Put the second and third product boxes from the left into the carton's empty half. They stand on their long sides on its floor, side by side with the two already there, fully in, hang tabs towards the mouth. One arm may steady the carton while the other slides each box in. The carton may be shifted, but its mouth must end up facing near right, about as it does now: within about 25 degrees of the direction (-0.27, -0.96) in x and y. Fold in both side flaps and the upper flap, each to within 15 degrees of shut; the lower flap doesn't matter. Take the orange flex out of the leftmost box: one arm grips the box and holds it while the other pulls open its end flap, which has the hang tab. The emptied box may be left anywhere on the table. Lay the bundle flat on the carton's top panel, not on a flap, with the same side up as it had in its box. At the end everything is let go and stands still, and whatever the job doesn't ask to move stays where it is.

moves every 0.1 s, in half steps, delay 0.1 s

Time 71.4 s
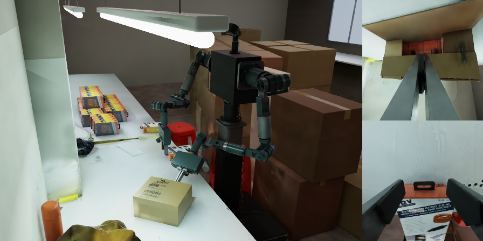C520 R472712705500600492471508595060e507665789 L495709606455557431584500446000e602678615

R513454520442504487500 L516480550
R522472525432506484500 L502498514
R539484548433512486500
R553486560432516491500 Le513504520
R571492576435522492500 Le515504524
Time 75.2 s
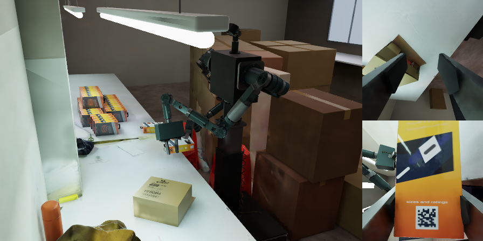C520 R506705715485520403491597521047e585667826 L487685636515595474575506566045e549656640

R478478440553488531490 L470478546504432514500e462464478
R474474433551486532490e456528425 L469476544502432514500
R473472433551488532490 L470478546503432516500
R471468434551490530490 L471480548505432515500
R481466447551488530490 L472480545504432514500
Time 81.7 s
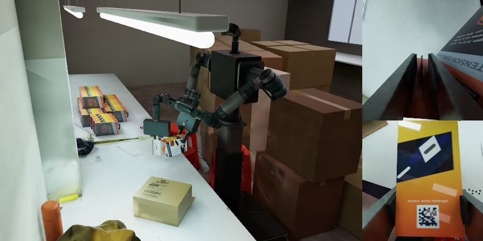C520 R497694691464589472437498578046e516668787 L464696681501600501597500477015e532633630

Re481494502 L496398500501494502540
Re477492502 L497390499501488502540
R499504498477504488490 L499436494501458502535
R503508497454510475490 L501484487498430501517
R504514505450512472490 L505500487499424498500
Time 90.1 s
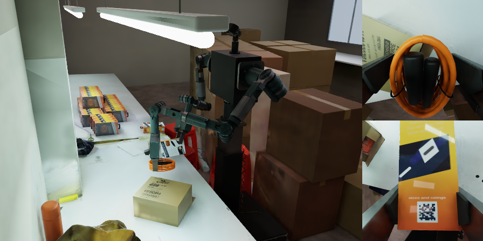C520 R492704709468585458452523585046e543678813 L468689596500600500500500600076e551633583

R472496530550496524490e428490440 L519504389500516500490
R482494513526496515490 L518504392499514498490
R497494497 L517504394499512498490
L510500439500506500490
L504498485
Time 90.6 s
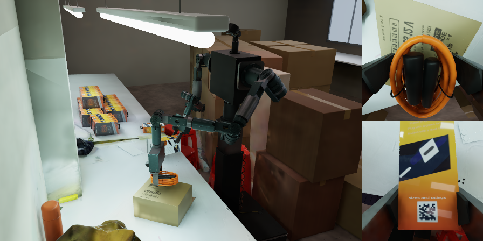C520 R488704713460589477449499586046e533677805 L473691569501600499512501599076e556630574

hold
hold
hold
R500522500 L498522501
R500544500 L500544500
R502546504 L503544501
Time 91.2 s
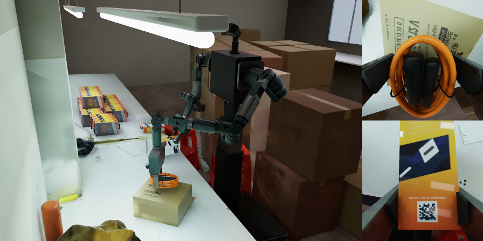C520 R487707713459588477449499586046e533677806 L473695571500600500512500599076e557631574

R501536502 L502534499
R501518502e489500509 L500516500
R501504502e486498504
R498500501500500500524 L500500500500500500514
R500500500500500500524 L500500500498500501505
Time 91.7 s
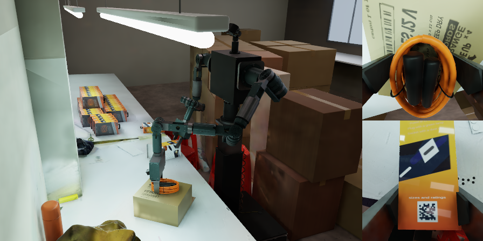C520 R488712713460589477449499586058e533677809 L473699571500600500511500599077e558633575

R500500500500500500511
hold
hold
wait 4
R500458500 L500464500
R500416500 L502428499
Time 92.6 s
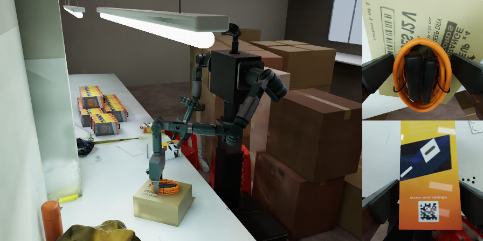C520 R488710715461589478449498586069e532677807 L473697571500600499513501599080e557631574

R498400495 L497416499
R498400496 L497416499
R498444496e469490474 L496452500
R498486495e478496494 L495488498
hold
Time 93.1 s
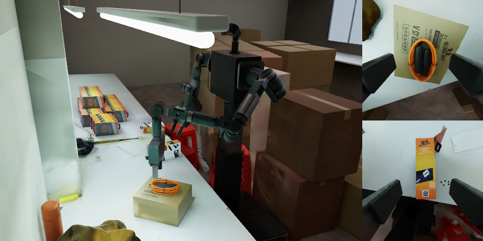C520 R487691713460588477449499586069e527675799 L473681571500600499512501599080e556626572

hold
hold
hold
hold
hold
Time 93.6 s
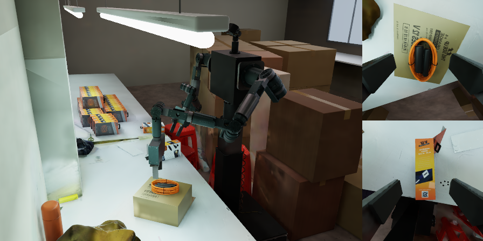C520 R487691713460589477449499586069e526675800 L473681571500600499512501599080e556626572

hold
hold
hold
hold
hold
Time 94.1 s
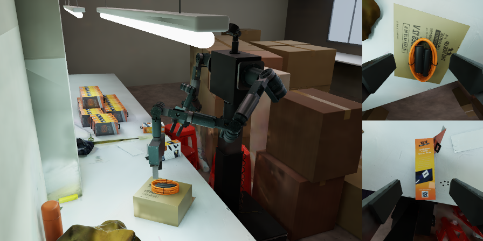C520 R487691713460589477449499586069e526675800 L473681571500600499512501599080e556626572

hold
hold
hold
hold
hold
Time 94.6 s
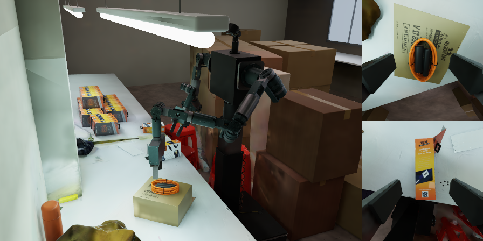C520 R487691713460589477449499586069e526675800 L473681571500600499512501599080e556626572

done
